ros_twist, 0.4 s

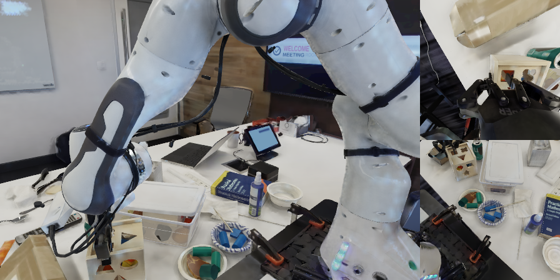R 449 386 130, 0 -1 -100, 90 -43 1, 44. Camera -105 556 632, 69 -65 -33, -68 -74 3

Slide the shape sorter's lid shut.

twist: {linear: {x: -0.001, y: 0.000, z: 0.001}, angular: {x: 0.00, y: 0.00, z: 0.00}}
gripper: {position: 0.044}
